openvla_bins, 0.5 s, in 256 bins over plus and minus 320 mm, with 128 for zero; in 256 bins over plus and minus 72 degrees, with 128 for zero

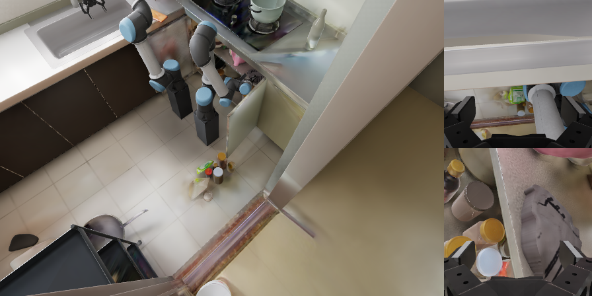R 216 -521 1889, 20 -43 88, 67 -59 -44, 85. L -783 -849 1532, 34 67 66, 77 -60 22, 85. Camera 1486, 0 -45 -89

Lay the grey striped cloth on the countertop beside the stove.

132 122 136 138 145 104 255 128 128 128 128 128 128 255
